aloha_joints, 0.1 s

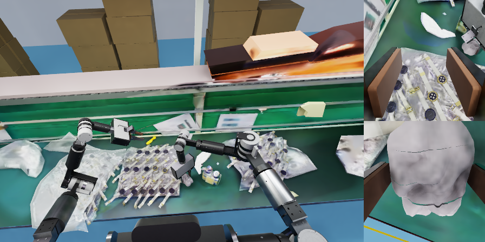R joints -2 101 -5 -56 96 94 32, 439 -76 77, -14 -10 -98, 58 -81 0, 59. L joints -150 -82 120 -100 -70 93 13, 578 162 352, 16 -76 -63, -98 -20 0, 34. Camera -58 -39 1146, 68 -3 -73, -7 -100 -2
[-2.615, -1.431, 2.089, -1.751, -1.219, 1.631, 0.223, 0.46, -0.036, 1.767, -0.087, -0.980, 1.678, 1.635, 0.554, 0.80]

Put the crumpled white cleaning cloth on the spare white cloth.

[-2.615, -1.431, 2.089, -1.751, -1.218, 1.631, 0.223, 0.46, -0.038, 1.754, -0.086, -0.966, 1.682, 1.627, 0.570, 0.75]
